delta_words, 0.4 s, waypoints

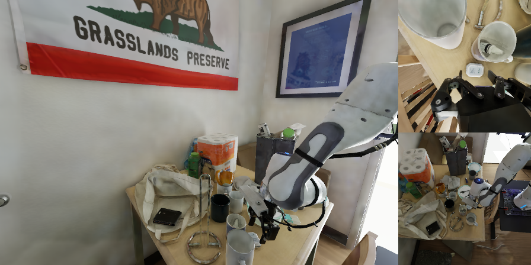R 238 513 498, -22 98 0, -20 -5 98, 76. Camera 563, 0 20 98, 100 -2 0

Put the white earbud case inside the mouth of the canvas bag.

R left 7 down 36 away 7 tipaway 1 cw 2 tipleft 1 close 1
